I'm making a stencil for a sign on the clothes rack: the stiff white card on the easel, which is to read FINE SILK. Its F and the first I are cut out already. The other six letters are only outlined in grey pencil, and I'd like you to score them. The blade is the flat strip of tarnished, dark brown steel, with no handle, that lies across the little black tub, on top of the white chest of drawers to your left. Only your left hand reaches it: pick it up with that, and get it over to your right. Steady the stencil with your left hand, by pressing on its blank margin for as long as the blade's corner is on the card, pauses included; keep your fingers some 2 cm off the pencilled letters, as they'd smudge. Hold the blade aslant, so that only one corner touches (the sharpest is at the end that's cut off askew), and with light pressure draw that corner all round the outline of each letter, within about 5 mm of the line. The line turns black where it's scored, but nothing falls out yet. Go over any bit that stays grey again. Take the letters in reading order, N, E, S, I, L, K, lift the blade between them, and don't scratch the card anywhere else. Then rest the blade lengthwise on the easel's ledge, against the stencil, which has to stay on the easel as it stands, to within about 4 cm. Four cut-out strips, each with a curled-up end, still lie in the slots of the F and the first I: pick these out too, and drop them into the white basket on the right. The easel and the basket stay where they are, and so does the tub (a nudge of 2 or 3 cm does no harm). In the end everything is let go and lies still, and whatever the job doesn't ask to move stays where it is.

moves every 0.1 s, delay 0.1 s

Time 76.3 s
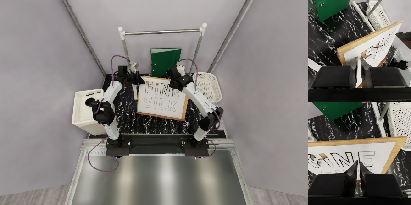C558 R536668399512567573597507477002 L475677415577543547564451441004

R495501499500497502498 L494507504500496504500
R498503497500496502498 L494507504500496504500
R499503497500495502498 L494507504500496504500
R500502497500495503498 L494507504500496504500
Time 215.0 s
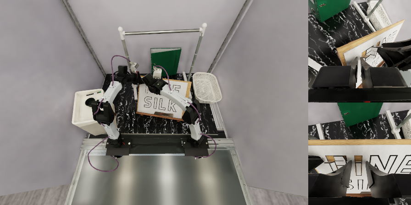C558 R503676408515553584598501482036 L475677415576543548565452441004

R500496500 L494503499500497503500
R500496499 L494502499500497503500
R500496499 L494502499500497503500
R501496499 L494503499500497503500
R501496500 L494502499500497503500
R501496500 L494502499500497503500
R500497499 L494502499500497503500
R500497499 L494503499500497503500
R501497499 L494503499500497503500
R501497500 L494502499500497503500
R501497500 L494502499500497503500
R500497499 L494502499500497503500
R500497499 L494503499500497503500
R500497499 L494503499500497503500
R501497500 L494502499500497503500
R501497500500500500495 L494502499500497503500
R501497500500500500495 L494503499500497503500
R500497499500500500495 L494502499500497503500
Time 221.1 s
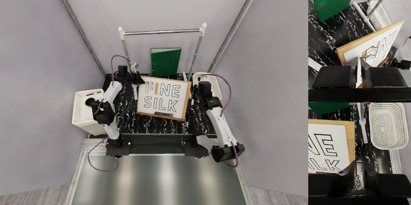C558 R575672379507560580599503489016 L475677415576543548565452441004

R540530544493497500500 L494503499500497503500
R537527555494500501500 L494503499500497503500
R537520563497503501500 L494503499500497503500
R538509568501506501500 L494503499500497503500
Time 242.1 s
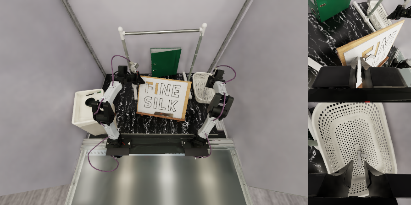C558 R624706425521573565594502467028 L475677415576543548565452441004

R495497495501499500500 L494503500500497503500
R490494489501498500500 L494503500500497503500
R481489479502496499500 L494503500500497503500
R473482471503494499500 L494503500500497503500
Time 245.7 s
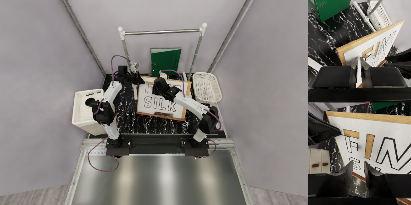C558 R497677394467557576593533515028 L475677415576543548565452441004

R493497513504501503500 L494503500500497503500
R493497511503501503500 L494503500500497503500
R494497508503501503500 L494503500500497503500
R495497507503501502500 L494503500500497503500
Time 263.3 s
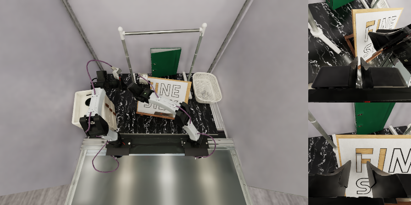C558 R481673404517529594598500482041 L447670395572546551569455443004

R501495500
R501496499
R501497499
R502498499
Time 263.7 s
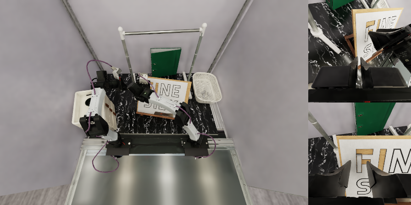C558 R481673404517528594598501482041 L447670395572546551569455443004

R502498500
R502498500
R502498500
R502498500
R501499500
R501499499
hold
R501500503
R502502507
R502502510501500501500
R501504511
R500506512
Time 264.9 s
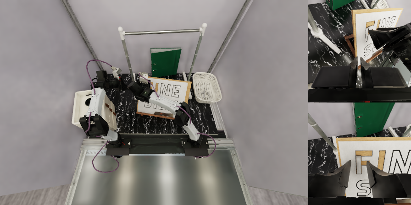C558 R482672406518527595598502481041 L447670395572546552569455443004

R500509511
R498510509
R497513508498497499500
R496515506497497498500
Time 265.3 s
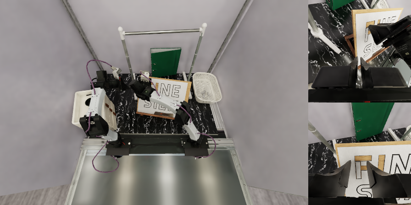C558 R484670409519525595598504480041 L447670395572546552569455443004

R495516505497497498500
R494516504497497499500
R493516503497496499500
R493516503496496499500
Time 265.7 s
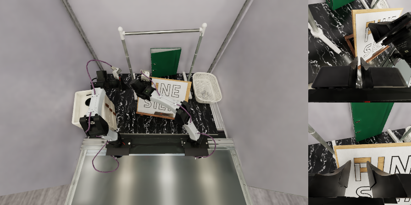C558 R484670410519525595598504479041 L447670395572546552569455443004

R493517502496496498500
R493517501496496498500
R493517501496496498500
R493516501496497499500
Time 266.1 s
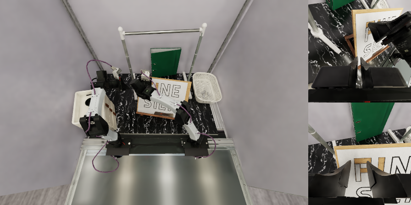C558 R484670411519525595598504480041 L447670395572546552569455443004

R495514501497498499500
R497510500
R499504500
R501499499
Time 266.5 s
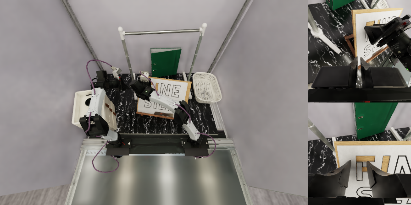C558 R482675411516528595598502483041 L447670395572546552569455443004

R502498499
R502498499
R502498499
R502498499
R502498499
R502497499
R502497499
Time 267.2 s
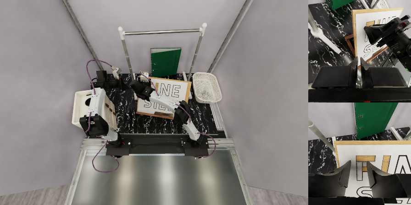C558 R482675411516528595598502483041 L447670395572546552569455443004

R501497499
R501497500
R501497500
R502496500
R501496500
R501496500
R501496500
R501496500
R501496500
R501496500501500500495
R501497500501500500495
R500497500501500500495
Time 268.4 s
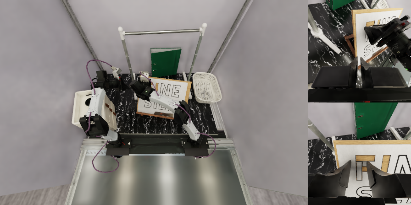C558 R482675411516528594598501482039 L447670395572546552569455443004

R500497500501500500495
R500497500501500500495
R501497500501500500495
R500497500501500500495
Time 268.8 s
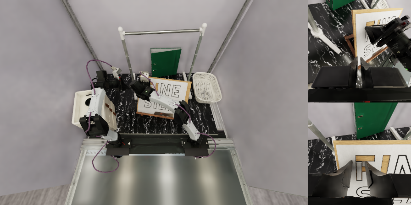C558 R483675411517528594598501482032 L447670395572546552569455443004

R500498500500500501495
R500498500500500501495
R500499501500500501495
R499499500500500501495
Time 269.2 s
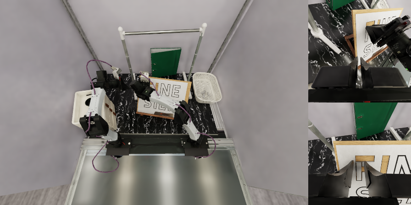C558 R483675411517528595598501482026 L447670395572546552569455443004

R499499500500500501495
R499498500500500501495
R500499500500500501495
R500499500500500500495
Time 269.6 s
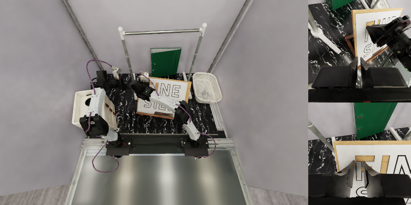C558 R483675411517528595598501482019 L447670395572546552569455443004

R499499500500500500495
R499499500500500500495
R500499500500500500495
R500501500500500500495
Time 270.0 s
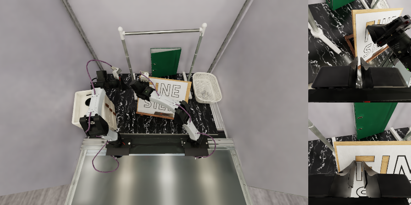C558 R483674411517527595598502482016 L447670395572546552569455443004

R500502500499500500508
R500502500
hold
R499502500
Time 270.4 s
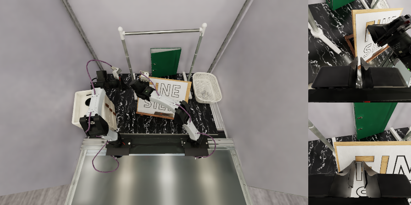C558 R483674411517528595598502482016 L447670395572546552569455443004

R499503500
R499503500
R499503501
R499502501
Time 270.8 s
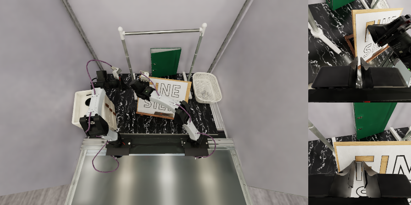C558 R483674411517528595598502482016 L447670395572546552569455443004

R499502501
R499502500
R499503500
R499503500
R499503500
R499503500
R499503500
R499503500
R499503500
R499502500
R499503500
R499502500
R499502500
R500502500
R500502501
R500502501
hold
R499497500501500500500
R499492500502500501500
R500483500503500503500
R502475499504500505500
R504467498505500506500
R505460497506500508500
R507451495507500509500
R510443493508500511500
R527440482508500510500
R543441473506500508500
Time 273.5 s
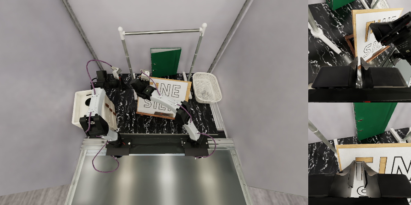C558 R484669410516526595598506482016 L447670395572546552569455443004

R560458467501498505500
R566472468496495504500
R568492472493493502500
R565506474490492500500
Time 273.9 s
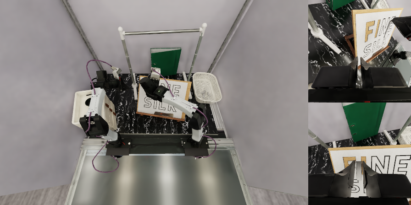C558 R502658401513528595598510483016 L447670395572546552569455443004

R561515473489491498500
R558516473489490498500
R559517471489489497500
R560517470489489497500
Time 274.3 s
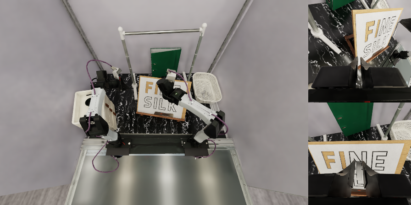C558 R524662394510538592599508486016 L447670395572546552569455443004

R559517470489489497500
R559519470489488496500
R557522471488487496500
R557524472487486495500
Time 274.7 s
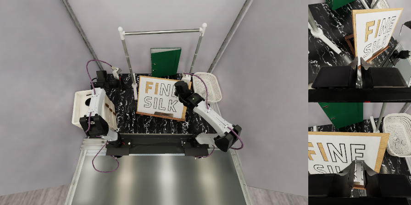C558 R546666385506546589599507490016 L447670395572546552569455443004

R556525479486485495500
R555526486486484495500
R553528500486487496500
R549529511488490498500
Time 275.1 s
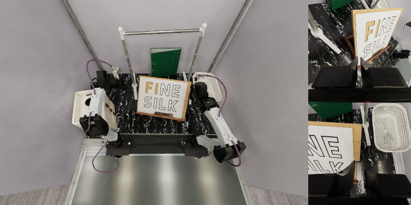C558 R570672380506556583600503491016 L447670395572546552569455443004

R543526526490495499500
R539523537493498501500
R537515550497501501500
R538502560502504500500
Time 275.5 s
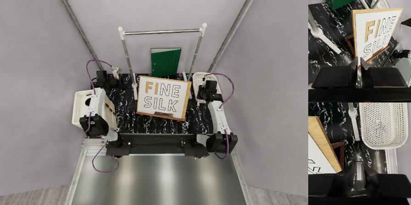C558 R588685386508570571599502486016 L447670395572546552569455443004

R539495567505506499500
R540495568505508498500
R543501565503511498500
R545505562501514498500
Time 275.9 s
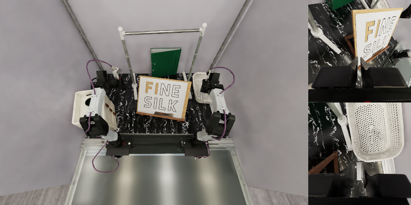C558 R600690403513573567598502478016 L447670395572546552569455443004

R548513555502511498500
R550520549503508498500
R542524533504504498500
R535522525505502498500
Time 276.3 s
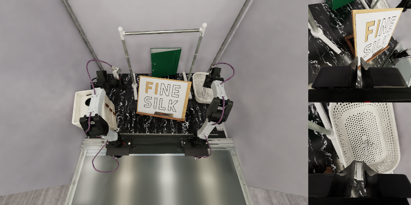C558 R614699418520576562595502468016 L447670395572546552569455443004

R523512520507499497500
R516507519507497497500
R510506516506496497500
R508508513504496498500
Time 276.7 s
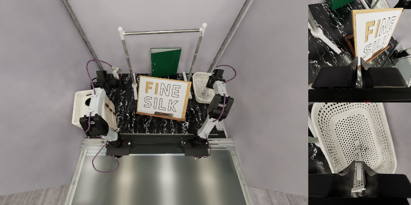C558 R622705422523575562593501464016 L447670395572546552569455443004

R504506509503496499500
R502503507503497499500
R500501506503497499500
R499500506503497499500
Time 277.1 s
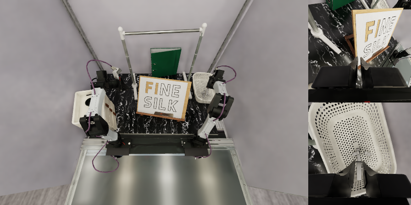C558 R624706423523574563593501464016 L447670395572546552569455443004

R499501505502497499500
R499500505502497499500
R499500504502497499500
R499501503
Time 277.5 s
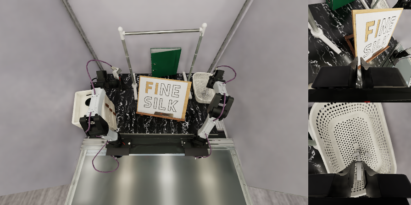C558 R624706424523573564594501466016 L447670395572546552569455443004

R499501502
hold
hold
hold
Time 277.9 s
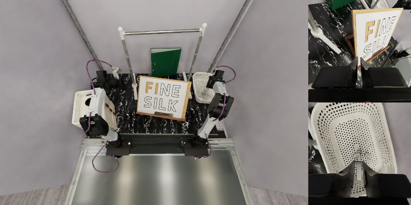C558 R624707424522572566594501467016 L447670395572546552569455443004

hold
R500500500500501500534
R500500500500501500534
R500500500500501500526
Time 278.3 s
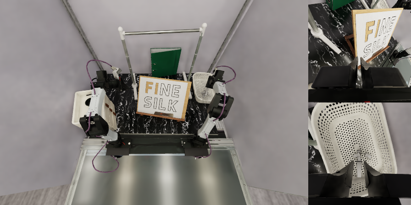C558 R624707424522572566594501467036 L447670395572546552569455443004

hold
hold
hold
hold
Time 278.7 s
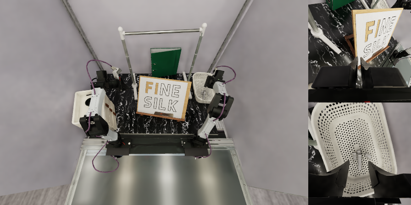C558 R624707424522572566594501467050 L447670395572546552569455443004

R498494495
R496489490
R493480480
R490469471
R486452460
